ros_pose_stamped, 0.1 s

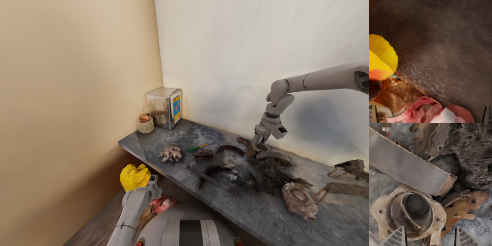R 571 -480 107, 15 -16 -98, -20 96 -19, 55. L 435 217 -237, 50 -2 -87, -1 -100 2, 119. Base. Camera 43 24 605, 84 0 -54, 0 -100 0
right_pose: {position: {x: 0.5714, y: -0.4801, z: 0.1071}, orientation: {x: -0.106, y: 0.988, z: -0.089, w: 0.066}}
right_gripper: {position: 0.0549}
left_pose: {position: {x: 0.4352, y: 0.2167, z: -0.2372}, orientation: {x: 0.966, y: 0.000, z: 0.258, w: 0.010}}
left_gripper: {position: 0.1187}
base: {forward: 0.0000, left: 0.0000, turn_left: 0.000}

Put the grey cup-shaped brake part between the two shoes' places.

right_pose: {position: {x: 0.5723, y: -0.4795, z: 0.0785}, orientation: {x: -0.106, y: 0.988, z: -0.089, w: 0.066}}
right_gripper: {position: 0.0558}
left_pose: {position: {x: 0.4353, y: 0.2168, z: -0.2370}, orientation: {x: 0.966, y: 0.000, z: 0.259, w: 0.010}}
